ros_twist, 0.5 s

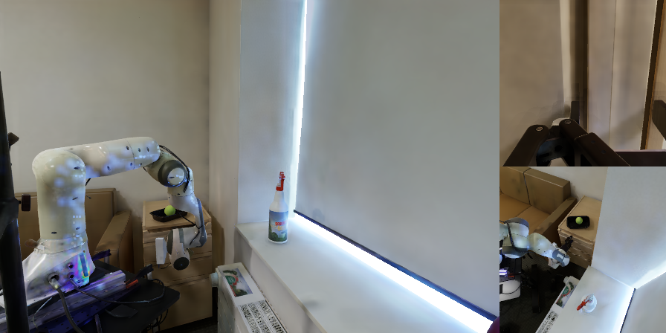R 632 175 -66, 65 76 -1, 0 1 100, 70. Camera -383 -814 522, 89 44 -13, 45 -89 2

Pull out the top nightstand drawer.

twist: {linear: {x: 0.000, y: 0.000, z: -0.001}, angular: {x: 0.01, y: 0.00, z: 0.00}}
gripper: {position: 0.028}
